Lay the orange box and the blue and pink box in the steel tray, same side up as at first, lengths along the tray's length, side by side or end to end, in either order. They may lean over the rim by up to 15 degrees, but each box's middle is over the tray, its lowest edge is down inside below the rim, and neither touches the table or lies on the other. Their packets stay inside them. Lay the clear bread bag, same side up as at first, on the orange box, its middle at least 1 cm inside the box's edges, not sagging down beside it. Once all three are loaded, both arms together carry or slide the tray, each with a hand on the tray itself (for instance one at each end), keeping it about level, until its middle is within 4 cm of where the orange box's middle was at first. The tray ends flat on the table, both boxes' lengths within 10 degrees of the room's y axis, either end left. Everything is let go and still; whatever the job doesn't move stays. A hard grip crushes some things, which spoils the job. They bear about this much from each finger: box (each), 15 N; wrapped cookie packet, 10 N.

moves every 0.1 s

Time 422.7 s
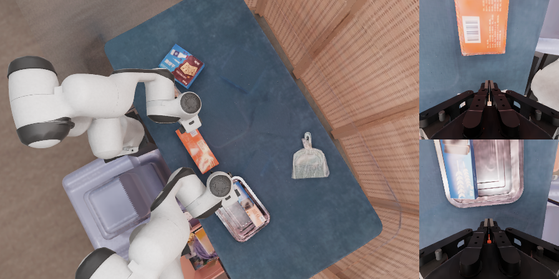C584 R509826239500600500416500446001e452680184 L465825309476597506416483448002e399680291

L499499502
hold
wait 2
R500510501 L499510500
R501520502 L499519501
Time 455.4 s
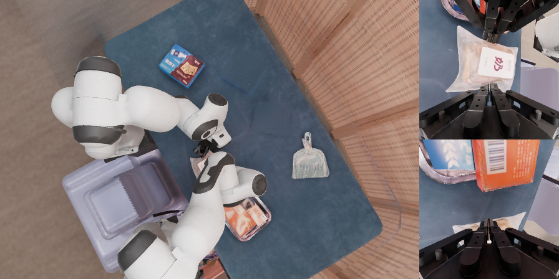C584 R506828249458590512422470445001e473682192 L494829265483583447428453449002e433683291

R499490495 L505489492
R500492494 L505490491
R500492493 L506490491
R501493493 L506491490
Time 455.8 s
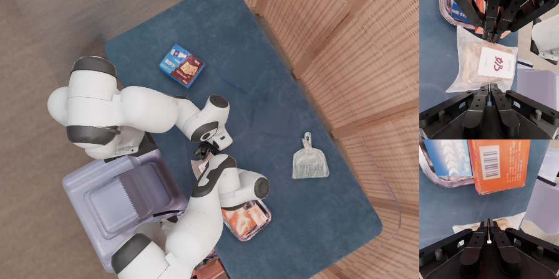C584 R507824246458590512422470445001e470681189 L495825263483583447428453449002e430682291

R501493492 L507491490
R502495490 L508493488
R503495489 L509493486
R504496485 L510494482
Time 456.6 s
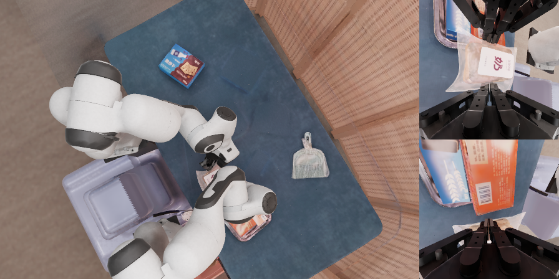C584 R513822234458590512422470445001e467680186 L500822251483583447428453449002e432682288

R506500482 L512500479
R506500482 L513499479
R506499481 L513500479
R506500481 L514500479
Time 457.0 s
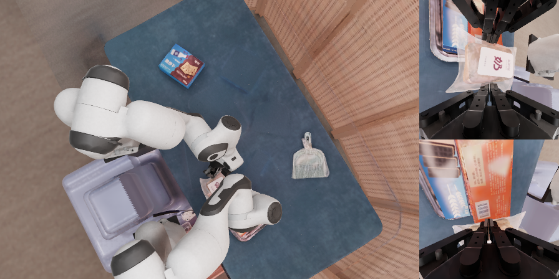C584 R517822227458590512422470445001e467680184 L504822243483583447428453449002e435683286

R506500482 L513500479
R506500482 L513500479
R506500482 L513500479
R507500482 L513499479
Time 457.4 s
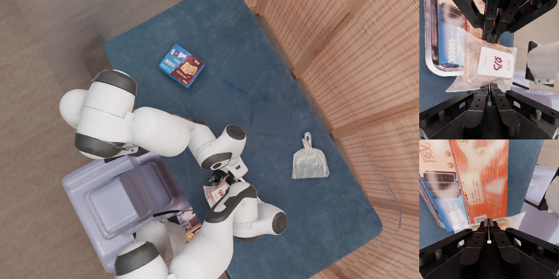C584 R521822219458590512422471445001e468680183 L508822235483583447428453449002e439685284

R507500482 L513499479
R507501482 L513500479
R506501482 L513501479
R506503482 L513503480
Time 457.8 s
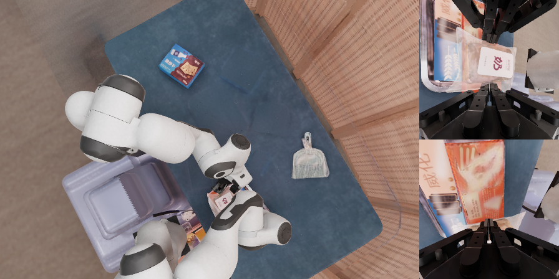C584 R524822211458590512422471445001e470680182 L512822227483583447428453449002e442687281

R506504483 L513503480
R503503490 L510502487
R502504492 L509502489
R502504493 L508503490
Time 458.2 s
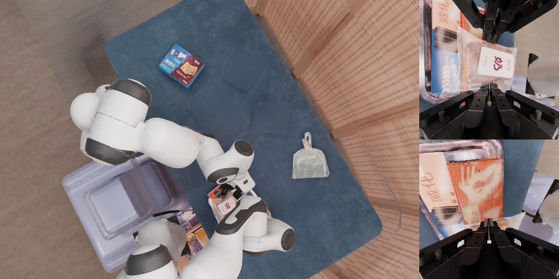C584 R527823206458590512422470445001e472681181 L514823223483583447428452449002e445688280

R503506490 L509504487
R501504494 L507503491
R499503497 L506502494
R499503497 L506501494
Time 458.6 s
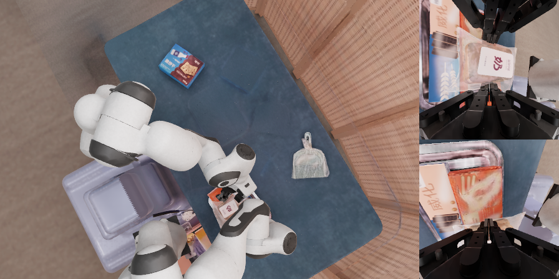C584 R528824204458590512422470445001e475681181 L516824220483583447428453449002e447690279

R500505494 L507503492
R500505494 L507503492
R500504496 L506503493
R500503496 L506502493
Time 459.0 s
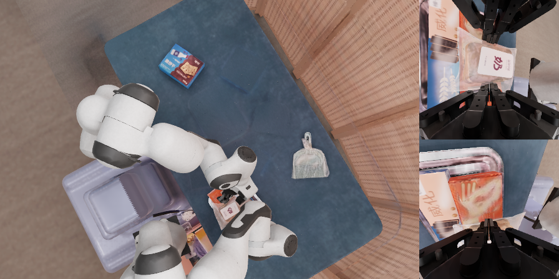C584 R529826202458590512422470445001e476681181 L517825218483583447428452449002e449691278

R499503497 L505501494
R498502499 L505501496
R497501501 L504500498
R497501501 L504500498
R497501501 L504500498
R497501501 L504500498
R497501501 L504500498
R497501501 L504500498
R501499496 L500497503
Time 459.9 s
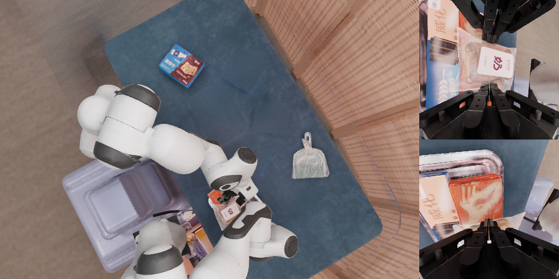C584 R530826201458590512422470445001e476681180 L517826217483583447428453449002e449691278

R505497490 L496495508
R506484489 L496483511
R506473490 L497475511501500499499
R514475491499498497499 L500478516505500498499
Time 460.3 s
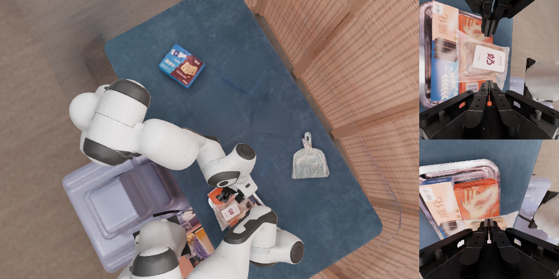C584 R533819198458590512422471444001e474681179 L516818221484584447428454449002e443687280

R523486487499497493499 L499489523508500497499
R528499483500496491499 L499499528509500497499
R529501484500496491499 L501499527509500496499
R530500486500497491499 L501498525510500496499
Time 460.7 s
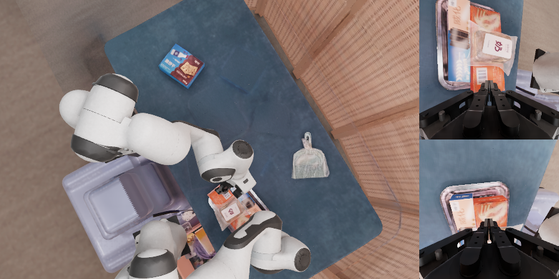C584 R546816193470595510422482440001e472680178 L516816230488590458425464444002e437685282

R531500487500497492499 L500499525510499497499
R531501485501497492499 L499500525509499497499
R530501485500497492499 L499500525509499497499
R517501491500499495499 L499499515506499498499
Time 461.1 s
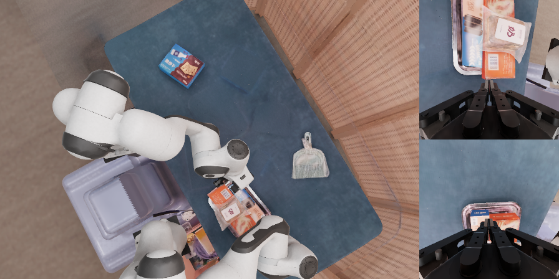C584 R558816189482598510423492437001e476681178 L515816239492595469425474439002e433683284

R514503493500499496499 L499501512505499498499
R516505493500498495499 L501504513505499498499
R519506492500499495499 L500505516506499498499
R509505494 L500502510504500499499
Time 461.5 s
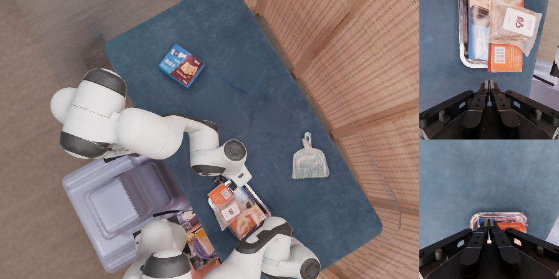C584 R565817187488599510424497436001e479682178 L515817244495597475425480437002e431683284

R505506496501500499499 L500505506
R503509497 L500509505
R503512496500500499499 L501511505501499499499
R503510497 L502509504
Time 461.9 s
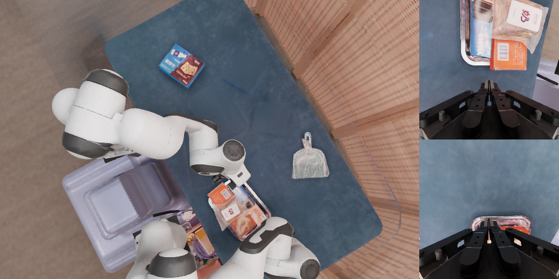C584 R566820186489599510424499435001e482683178 L515820245495597477425481436002e433683284

R503507497500500499499 L502507503501500499499
R502507497 L501507502
R502509497500500499499 L502508502502500500499
R502507497 L501507503
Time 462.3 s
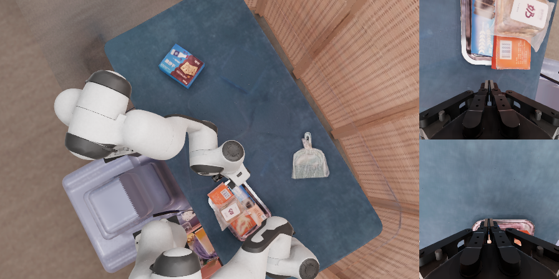C584 R567823186491599510424500435001e484683178 L515822246495597478425482436002e434683283

R501504497 L502504502
R499502498 L502501501
R499501498 L502501501
R499501498 L502501501
R499501498 L501501501
R499501498 L501501501
R499501498
hold
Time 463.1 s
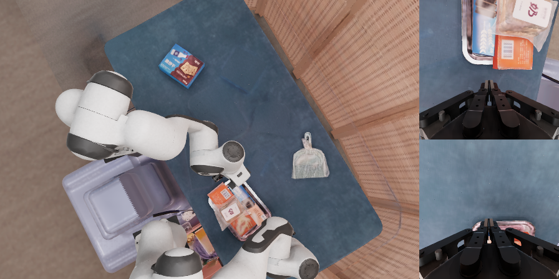C584 R568823185491599510424500435001e486684178 L515823246496598478425482436002e436684283

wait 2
R500510500 L501510500499500501499
R501520500 L501520500498500502499
R503531501500499499499 L502531500497499503499
R504534502 L502533500496499503499
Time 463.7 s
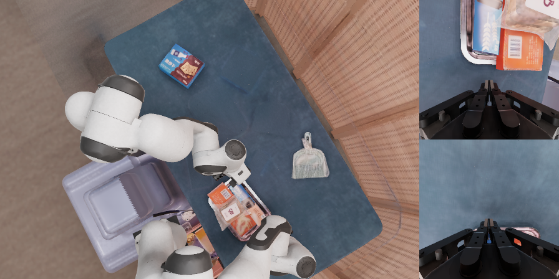C584 R567832185491599510424500435001e492686178 L515832247492597476427478436002e443687281

R503519503 L502518499497500501499
R501516505 L504514496498500501499
R499514507 L505513493498500502499
R498517507 L504516494498500502499
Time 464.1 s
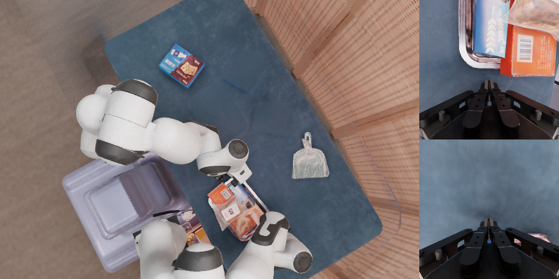C584 R567840187491599510424500434001e498689179 L516839245490596474427475436002e450691280

R495510507 L508511493
R494501509 L509501490
R494499509 L506498490
R495500507 L503501494
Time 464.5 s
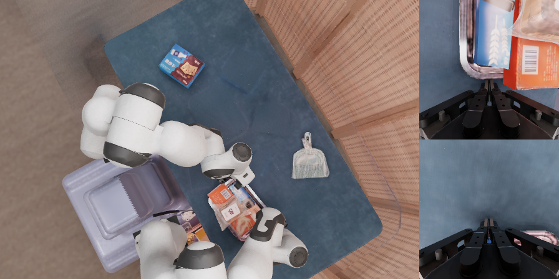C584 R565842190491599510425500434001e499690180 L519841242490596473427475437002e453693279

R496500505 L503501496
R497499504 L504499496
R496499505 L504499495
R494499507 L505499493
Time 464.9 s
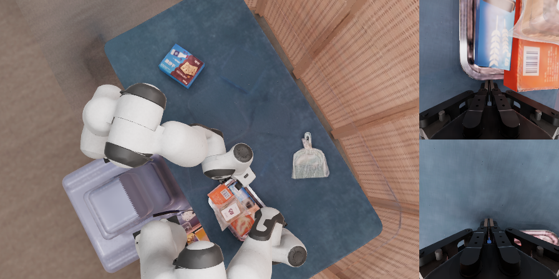C584 R565842190492599510424500435001e498690180 L520841242489596473427474437002e454693278

R494495507 L505495493
R494492507 L505491493
R494493507 L505491494
R493497506 L506492494
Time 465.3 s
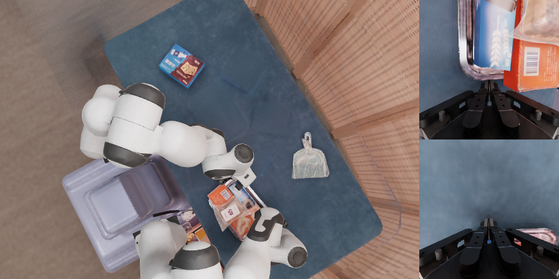C584 R565839190493599510424501435001e496689180 L520840242489596474427474437002e453693278

R492501506 L505495494
R493501506 L505496494
R493501506 L505496494
R493501506 L505496494
R493501506 L505496494
R493501506 L505496494
R489501511 L502496499
R485501516 L499496505
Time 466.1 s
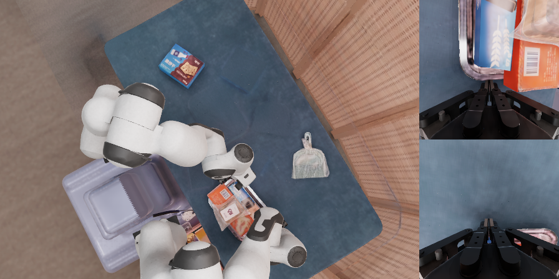C584 R564840191492599510424501435001e496688181 L519840243488596474427474437002e453693279

R480500523500501502499 L495495513499501499499
R477499526 L493494517498502499499
R475499528500502501499 L491495518498502499499
R474500528 L490495519499502498499
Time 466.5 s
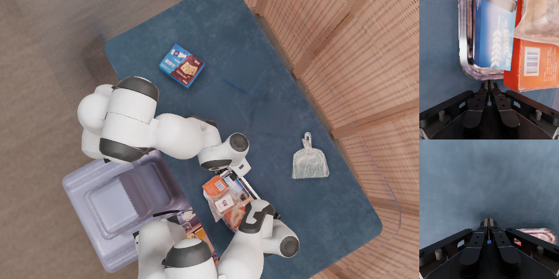C584 R557840199492599510423500437001e493687183 L514840252487596474425473439002e450691282

R474500529501502501499 L490495519
R474500528501503501499 L490495519499502498499
R475500529 L491495519498502499499
R475500529500502501499 L491495519499502499499
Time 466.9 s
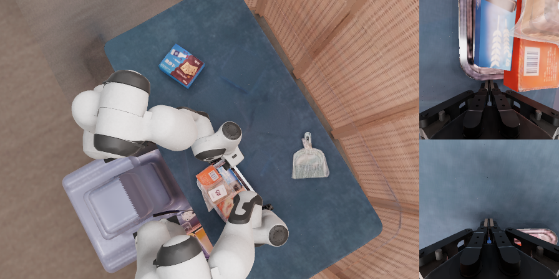C584 R549840209493599511420501439001e489686186 L507840263487596474424474441002e446688285

R475499529 L490495519
R475499528500502501499 L490495519499502499499
R474499529 L490495519499503499499
R474500529500502501499 L491495520499502499499
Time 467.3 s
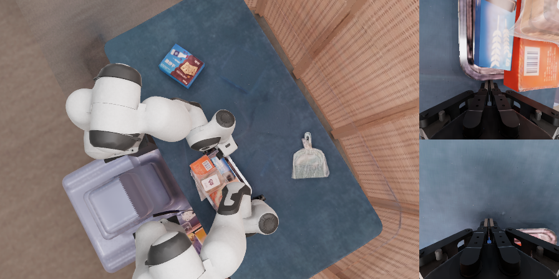C584 R541840218493599511419500442001e486685188 L501840274486596475422474444002e443686288

R475499529 L490495519499502499499
R475499529500502501499 L490495519499502499499
R475499529500502501499 L490496519499502499499
R475499529500502500499 L490495519499502499499
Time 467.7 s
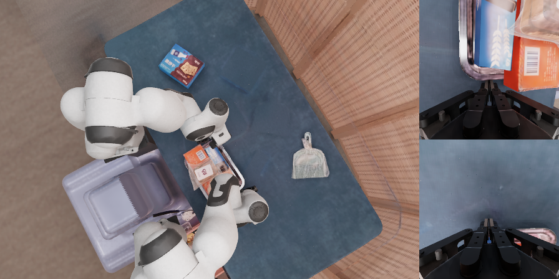C584 R533840227493599511417500445001e483684191 L495840284486596475420474446002e439685291

R475499529501502500499 L490495518499503499499
R475499530501502500499 L490495519499503499499
R475499529500502501499 L490496519
R476498530500502501499 L490496519499502499499
